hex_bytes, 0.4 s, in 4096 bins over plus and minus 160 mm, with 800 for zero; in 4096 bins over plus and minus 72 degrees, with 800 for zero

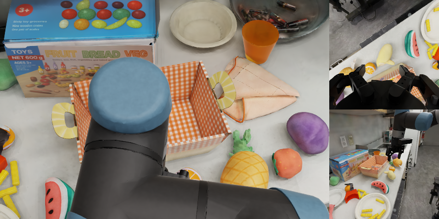R -42 612 282, -3 99 13, -95 -7 29, 85. Camera 775, 0 82 57, 100 0 0

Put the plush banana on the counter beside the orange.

7FF7F17F67FB8047F5000
